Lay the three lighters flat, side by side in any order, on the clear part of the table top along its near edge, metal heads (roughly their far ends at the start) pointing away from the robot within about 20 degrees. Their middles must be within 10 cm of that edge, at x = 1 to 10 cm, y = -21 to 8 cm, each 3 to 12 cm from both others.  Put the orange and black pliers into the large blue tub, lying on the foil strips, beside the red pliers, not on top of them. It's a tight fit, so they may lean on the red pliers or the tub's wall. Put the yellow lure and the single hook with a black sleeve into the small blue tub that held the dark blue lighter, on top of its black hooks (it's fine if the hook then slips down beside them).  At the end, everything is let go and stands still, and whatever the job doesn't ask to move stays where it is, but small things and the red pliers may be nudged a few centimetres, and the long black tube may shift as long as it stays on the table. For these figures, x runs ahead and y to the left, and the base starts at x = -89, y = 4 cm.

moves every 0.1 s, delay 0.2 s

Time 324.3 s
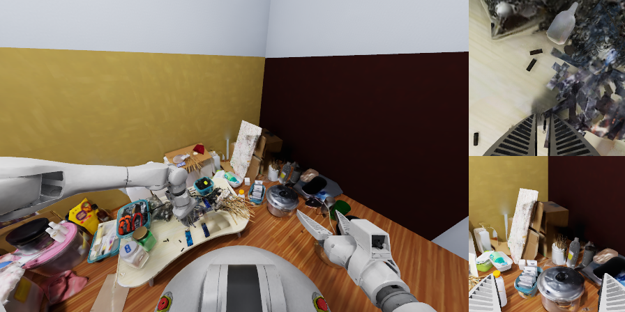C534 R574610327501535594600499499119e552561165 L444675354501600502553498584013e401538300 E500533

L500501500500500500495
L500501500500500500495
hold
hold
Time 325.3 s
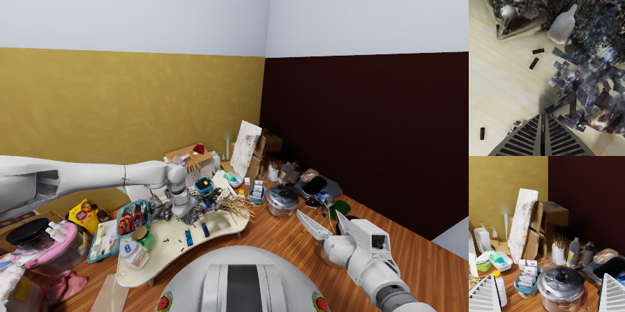C534 R574610327501535594600499499119e552561165 L445672354501600502554498584000e400536299 E500533

L499500502
hold
L499500502500499500509
hold
hold
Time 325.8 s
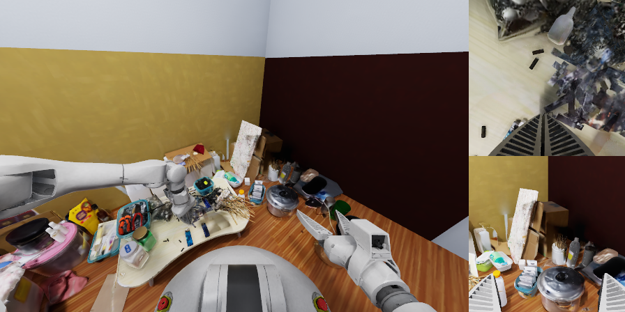C534 R574610327501535594600499499119e552561165 L444671354501600502554498584000e399536298 E500533

hold
hold
L501500500500500500522
L501500499500500500522
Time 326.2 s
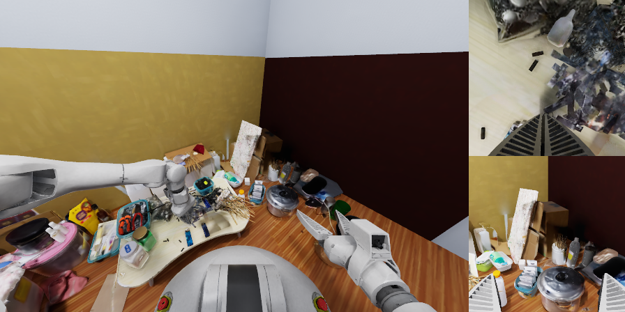C534 R574610327501535594600499499119e552561165 L444671354501600502554498584000e399536299 E500533

L501500499500500500513
hold
hold
hold
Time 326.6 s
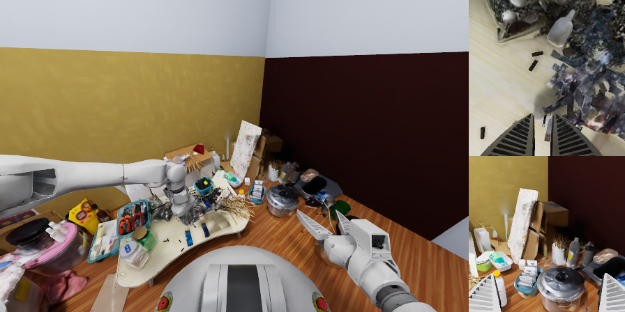C534 R574610327501535594600499499119e552561165 L444671354501600502553498584020e399535299 E500533

hold
hold
L500499500
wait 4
L499502500500503500500
L500504501500505500500
L499506502500507500500
L500506503500507500500
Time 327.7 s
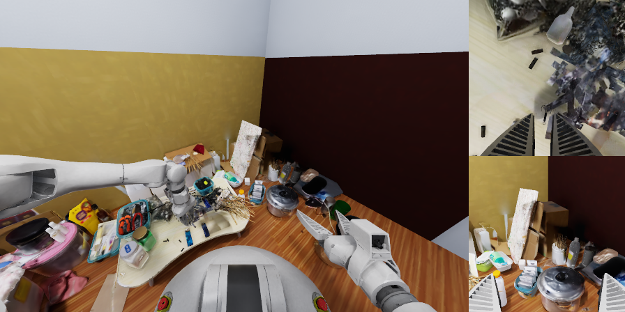C534 R574610327501535594600499499119e552561165 L445671354501600502555498583020e399535299 E500533

L501506502500507500500
L501507502500507500500
L500505501500505500500
L500505501
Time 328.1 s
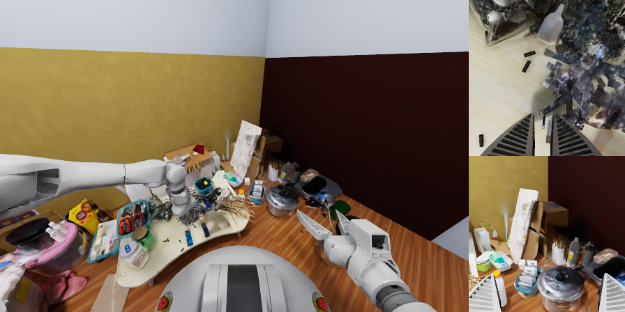C534 R574610327501535594600499499119e552561165 L444673354501600502561498579020e400536299 E500533

L500506501
L500506500
L500504500
L499503500
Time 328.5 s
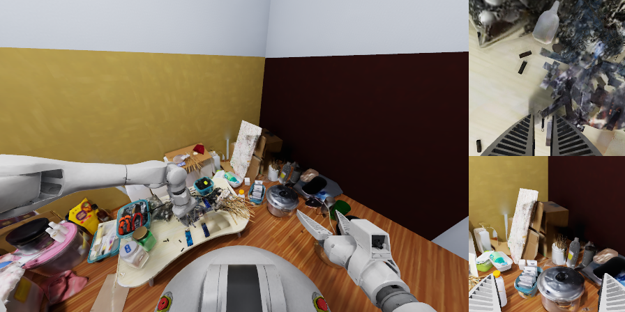C534 R574610327501535594600499499119e552561165 L445675355502600502564498577020e401537300 E500533

L499503500
L499503500
L499503501
L500503501
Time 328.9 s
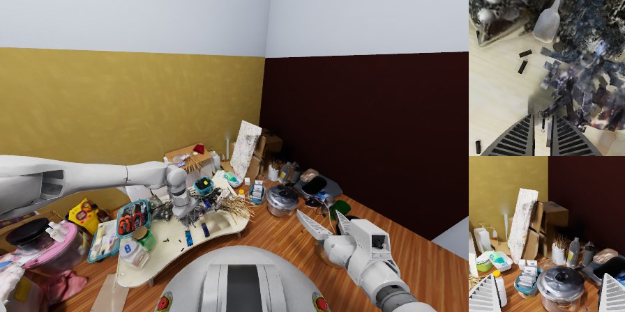C534 R574610327501535594600499499119e552561165 L445675354502600502564498577020e401537300 E500533

L500503500
L500500500
hold
L500499500
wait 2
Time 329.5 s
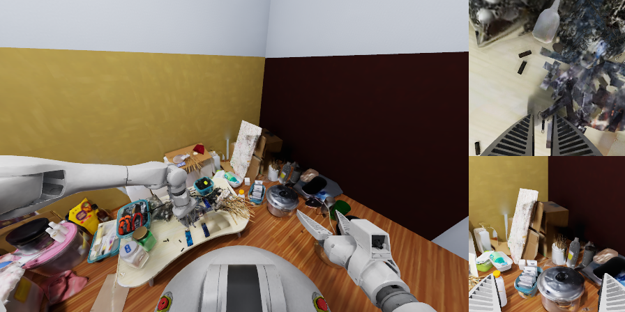C534 R574610327501535594600499499119e552561165 L445676355502600502564498577021e401537300 E500533

L499501500
hold
hold
hold
hold
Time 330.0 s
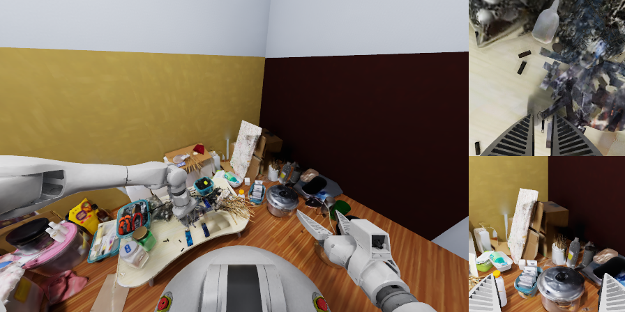C534 R574610327501535594600499499119e552561165 L445676355501600502564498576021e401537300 E500533

hold
hold
L500501500
hold
hold
hold
hold
L500501500
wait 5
L500501500500499500495
L500501500500499500495
L501501500500499500495
L501501501500499500495
L501501501500499499495
L502501502500500499495
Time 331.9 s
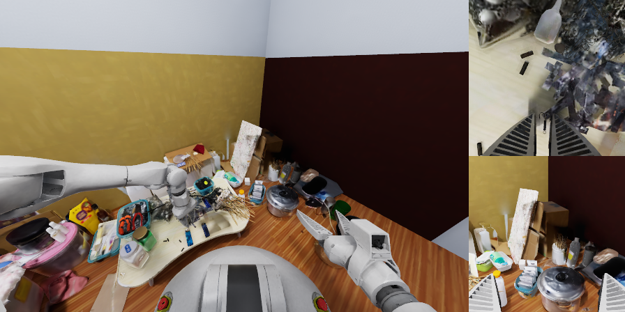C534 R574610327501535594600499499119e552561165 L444676354501600501564498576017e401537300 E500533

L501499501500499499495
L501499500500499499495
L500500500500500500495 B500500500
L500500500500500500495
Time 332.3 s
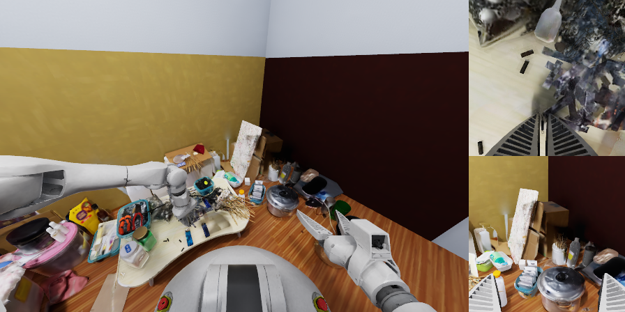C534 R574610327501535594600499499119e552561165 L444676354501600501565498576007e401537300 E500533

L501499499500500500495
L501498500500500500508
L500498500
hold
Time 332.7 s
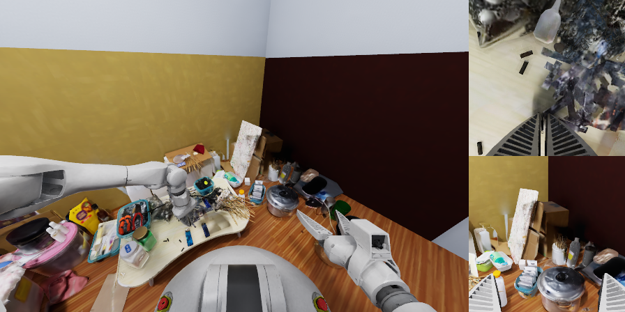C534 R574610327501535594600499499119e552561165 L445675354501600501565498576006e401537300 E500533

hold
hold
L500490499
L500481499
L500485501
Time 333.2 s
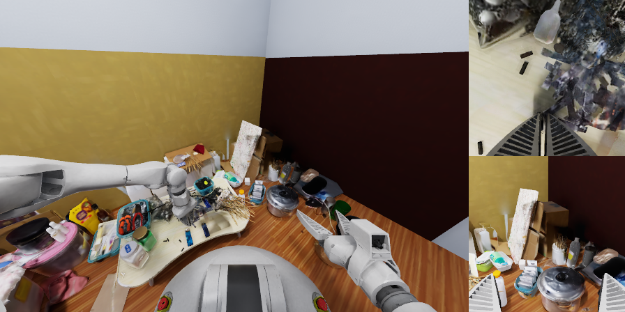C534 R574610327501535594600499499119e552561165 L444675354501600501565498576005e401537300 E500533

L501493502
L501499501
hold
hold
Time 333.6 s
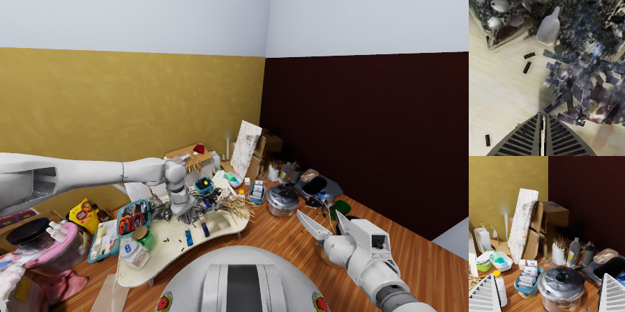C534 R574610327501535594600499499119e552561165 L444671354501600501565498576005e400535299 E500533

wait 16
L501489504501500500500
L501479509503501500500
L501474517504502500500
L500475523504502501500
